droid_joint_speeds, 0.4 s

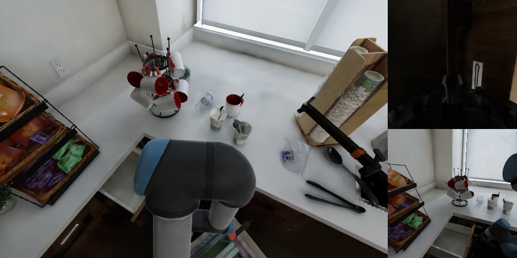R joints -213 -49 143 -197 -63 -153, 469 -13 -106, 42 27 -86, 73 47 50, 13. Camera 147 4 817, 52 -30 -80, -49 -87 0

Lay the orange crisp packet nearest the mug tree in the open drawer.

[-0.01, 0.00, 0.00, 0.00, 0.02, 0.00, 0.72]
